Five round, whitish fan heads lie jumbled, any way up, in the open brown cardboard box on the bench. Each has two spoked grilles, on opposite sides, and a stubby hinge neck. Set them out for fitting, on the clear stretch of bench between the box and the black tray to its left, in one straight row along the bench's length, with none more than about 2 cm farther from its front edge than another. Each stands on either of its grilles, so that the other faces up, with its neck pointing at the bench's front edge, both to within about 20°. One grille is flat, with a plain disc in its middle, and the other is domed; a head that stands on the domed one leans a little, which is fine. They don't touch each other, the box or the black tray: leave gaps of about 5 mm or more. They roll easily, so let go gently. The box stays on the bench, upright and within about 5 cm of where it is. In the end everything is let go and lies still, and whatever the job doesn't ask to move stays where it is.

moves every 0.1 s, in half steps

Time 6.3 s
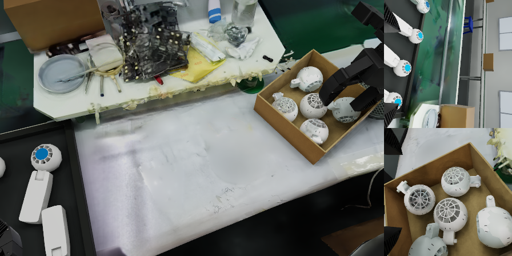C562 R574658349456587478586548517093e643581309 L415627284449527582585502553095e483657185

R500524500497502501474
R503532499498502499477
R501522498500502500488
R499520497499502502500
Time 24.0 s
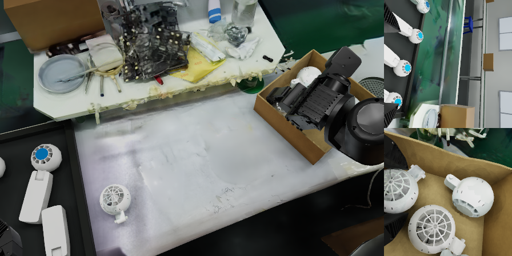C562 R556679364495588548577534446062e629592323 L415627284449527582585502553095e483657185

R500502500500500500491
R500490500
R500478500
R500468500
R494460506
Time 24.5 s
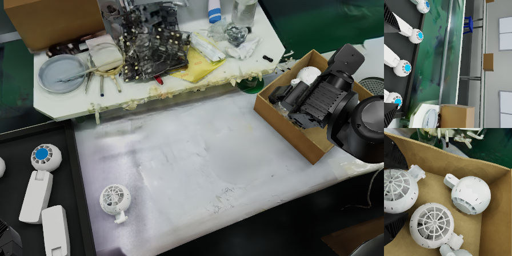C562 R556676363496588547577532445062e630590322 L415627284449527582585502553095e483657185

R494460506
R494464506
R494464506
R494462506
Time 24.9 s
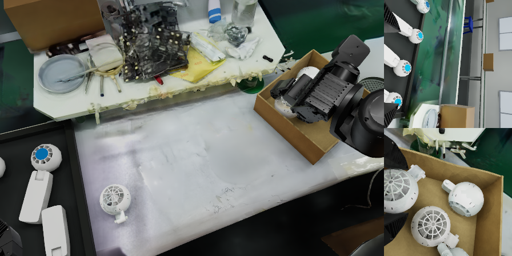C562 R556670363496588547577532445062e631588321 L415627284449527582585502553095e483657185

R494460506
R494460506
R494462506
R496464507
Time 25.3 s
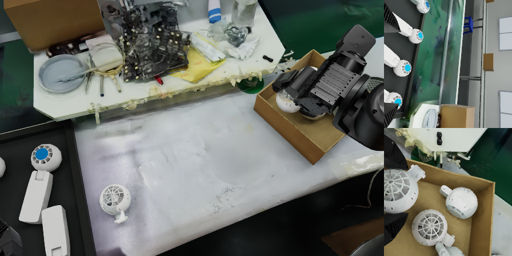C562 R556664363496588547577532445062e633586320 L415627284449527582585502553095e483657185

R497462505
R497462505
R494460506
R494460506
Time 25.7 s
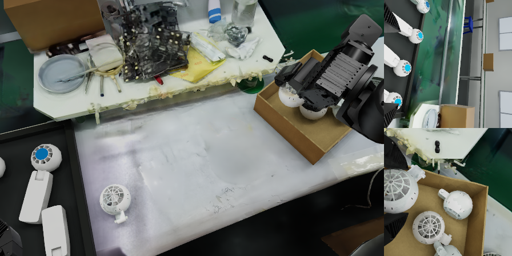C562 R556658363496588547577532445062e634584319 L415627284449527582585502553095e483657185

R494460506
R497464505
R497476505
R495486504
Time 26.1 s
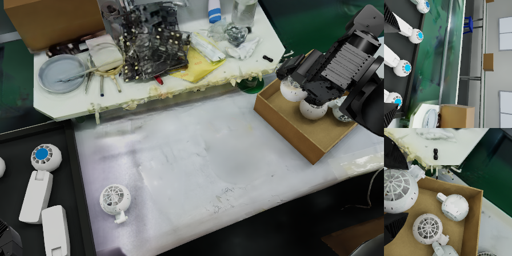C562 R556654364496588547577533445062e635582318 L415627284449527582585502553095e483657185

R496492502
R495490504
R495490504
R497492505
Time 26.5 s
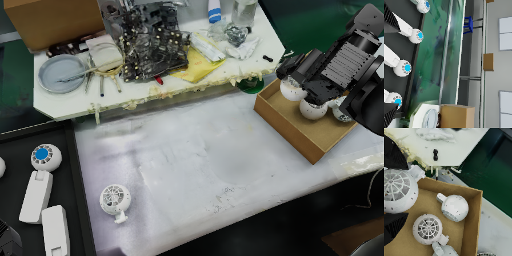C562 R556653364496588547577533445062e635582319 L415627284449527582585502553095e483657185

R499496502
R499496502
hold
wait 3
R495496504502496501490e502498497
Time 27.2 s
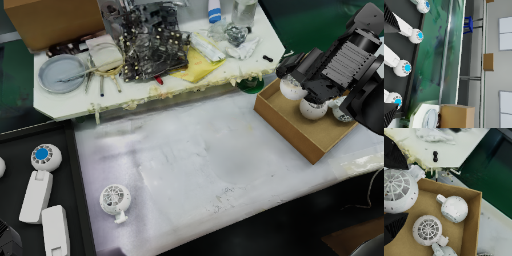C562 R555653364495588548577534446062e635582318 L415627284449527582585502553095e483657185

R484486513512486503490e508494491
R472472525523472505490e516488482
R459462523530460505490e525484473
R450456515534452506490e528484468
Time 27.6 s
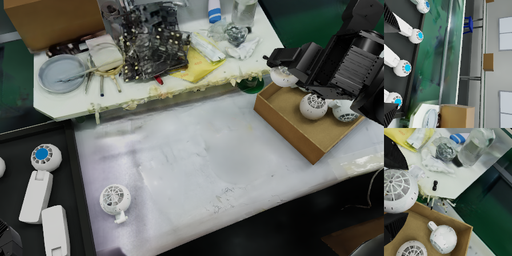C562 R547645369478577560585545473062e639579314 L415627284449527582585502553095e483657185

R444460494534446506490e531486460
R445466474531444504490e532488454
R450478453528442501490e532492451
R460492438522444500490e530494450
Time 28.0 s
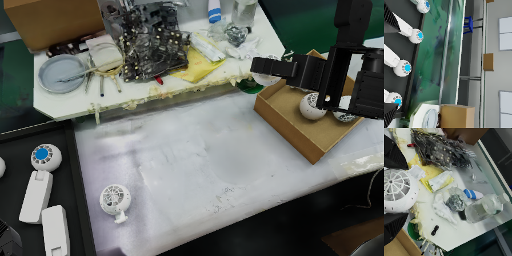C562 R535638363449561561585548522062e645577305 L415627284449527582585502553095e483657185

R474506430514450497490e526496453
R482512433508458498490e522500459
R490514446506470499490e515502469
R496512466501482498490e509502482
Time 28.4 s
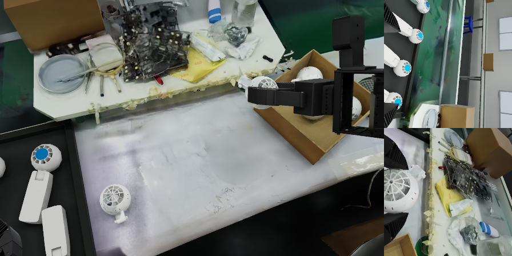C562 R532640350435558549576545547062e649577298 L415627284449527582585502553095e483657185

R500506486498492499490e503502492
hold
hold
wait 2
R494500498502498501490e497502505
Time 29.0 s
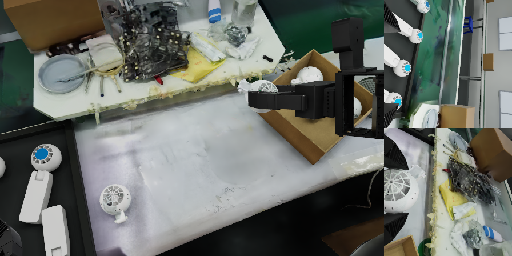C562 R532641349434559547575545549062e649577297 L415627284449527582585502553095e483657185

R479498499505492503490e493506514
R457496496508482505490e486512529
R435494493512472508490e479516543
R419494485515462510490e468520556
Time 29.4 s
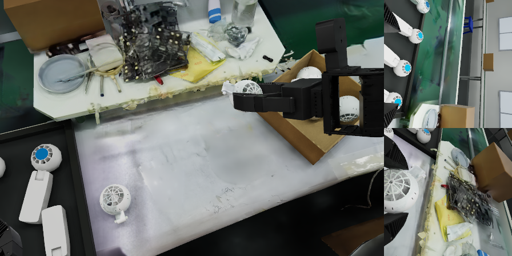C562 R521639348424552540563544563062e646580304 L415627284449527582585502553095e483657185

R408496476517454511490e461522563
R402500464517448511490e450524570
R396506451519442508490e438524577
R397514438520436506490e425522578
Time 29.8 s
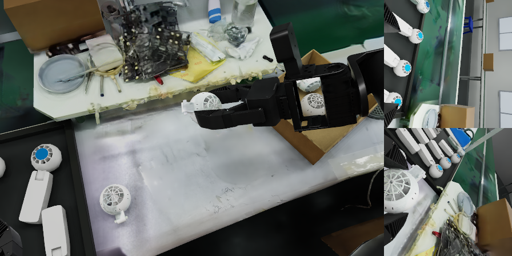C562 R500639338410542511528537588062e635584318 L415627284449527582585502553095e483657185

R405522426521430504490e416520577
R419540419523428498490e408516571
R431548416523428494490e396510568
R443556419524428489490e388506561
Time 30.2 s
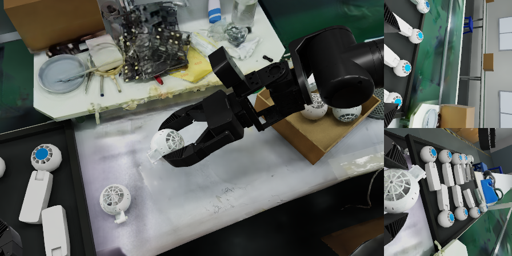C562 R485647320416545470478522595062e615587332 L415627284449527582585502553095e483657185

R459566428527428484490e383500550
R475568440528430480490e380496541
R486568455527434477490e382492530
R493566474526440474490e384490520
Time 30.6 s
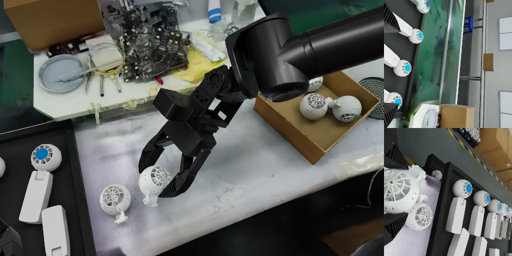C562 R481661308447564444435512575062e592586340 L415627284449527582585502553095e483657185

R499560490529446471490e388486510
R499550504529452471490e396484501
R500536512526460474490e405484495
R500528519525468476490e420484491
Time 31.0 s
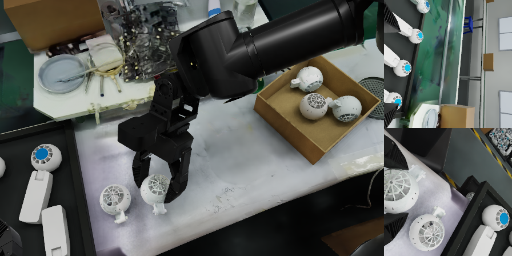C562 R482671308481582446416515553062e571583340 L415627284449527582585502553095e483657185

R500520522523474479490e431486488
R499512521519480482490e443488489
R498506518514486485490e459490490
R496502509507492493490e476494494
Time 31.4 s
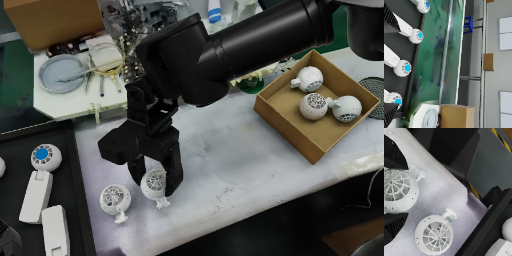C562 R482673312498589455412520543062e561581338 L415627284449527582585502553095e483657185

R499502504e492498497
hold
hold
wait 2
R498512499
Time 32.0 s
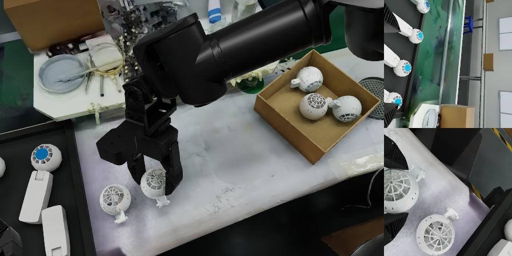C562 R482673313499590456412520543062e560581338 L415627284449527582585502553095e483657185

R498524499
R502526497
R506524494
R502518497
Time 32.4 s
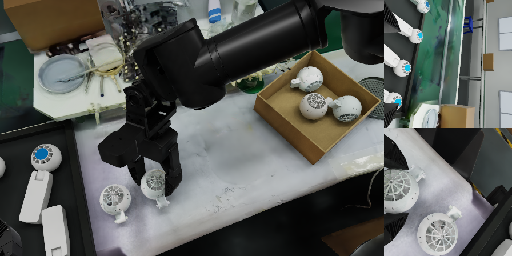C562 R481676313499590456412520543062e559582338 L415627284449527582585502553095e483657185

R502514497
R503512495
R502510494500500500514
R502508494500500500508
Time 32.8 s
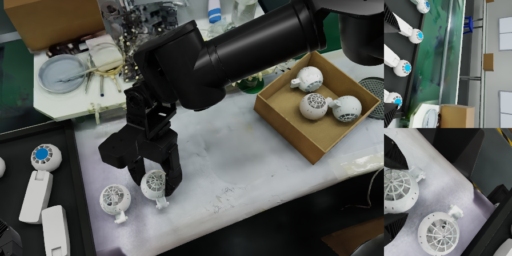C562 R481677313498590457412519543065e559583338 L415627284449527582585502553095e483657185

R503506495498500499506
R503506495
R503506495
R503506495
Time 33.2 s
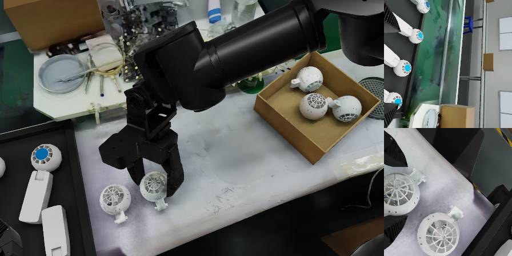C562 R481678313499590456412519543069e559583338 L415627284449527582585502553095e483657185

R502504497
R501492503
R499480509
R498470513
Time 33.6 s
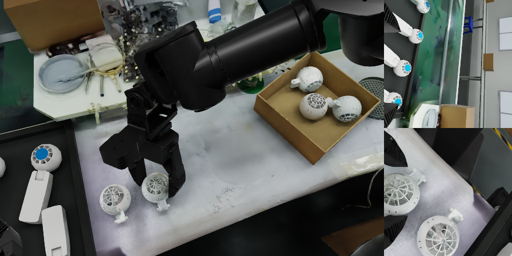C562 R482677313500590455412521542069e559583338 L415627284449527582585502553095e483657185

R497464519
R497466519
R496466517
R496466517
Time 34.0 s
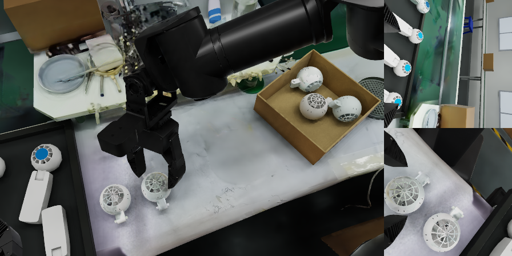C562 R482671316500590456412521542069e561580338 L415627284449527582585502553095e483657185

R496468517
R495480511
R496488507
R497494505
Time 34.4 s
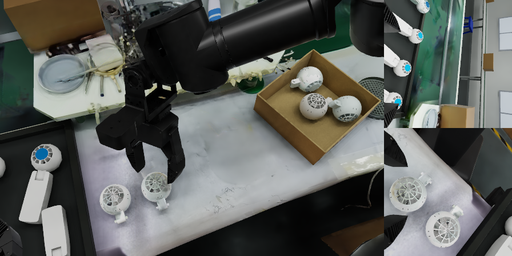C562 R482669317499590456412521543069e561579338 L415627284449527582585502553095e483657185

R497494505
R497494505
R498494503
R498494503
R499496502
hold
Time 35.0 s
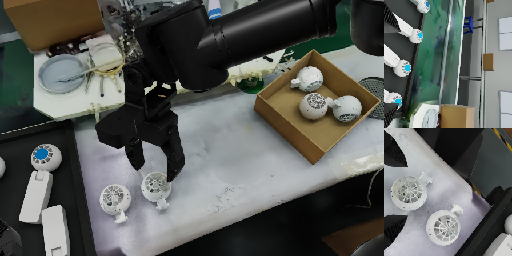C562 R482668317499590456412520543069e561579338 L415627284449527582585502553095e483657185

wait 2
R501498503502498501500e500498500
R503496509505494503500e504494501
R508494520508486505500e512490503
R516494530511480509500e519486503
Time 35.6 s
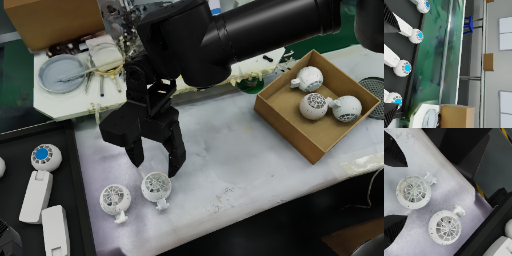C562 R483667320499591459408515537069e563577339 L415627284449527582585502553095e483657185

R524490537514476512500e527482506
R534488544517470511500e533478505
R542486542518464509500e536476504
R555486543522460507500e541474503
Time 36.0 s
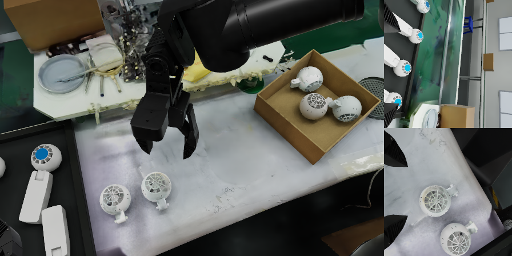C562 R490664329499596471401504515069e570573340 L415627284449527582585502553095e483657185

R567486544521454504500e547474502
R578488542521450501500e548474500
R591492543520450499500e552476498
R602492541518450495500e554476497
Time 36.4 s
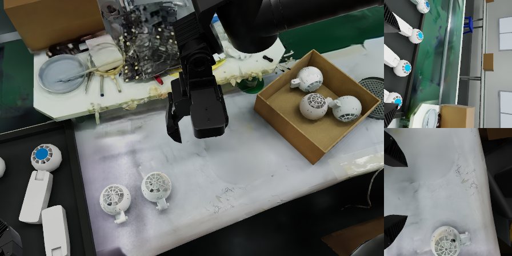C562 R506661337506599487402503478069e580568340 L415627284449527582585502553095e483657185

R611494542518448490500e554480495
R617496543519448486500e552482493
R621496541516450482500e550484492
R622496539515454481500e552488491
